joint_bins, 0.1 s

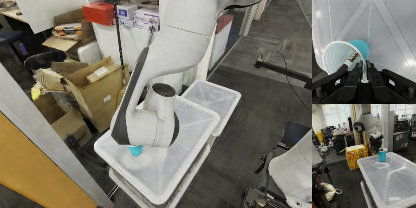R joints -9 47 33 -130 62 204 -10, 506 130 117, 30 10 -95, -95 -2 -30, 7. Camera 202 395 722, 45 -56 -70, -81 -58 -5

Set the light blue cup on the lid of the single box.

133 120 124 126 136 122 125 20
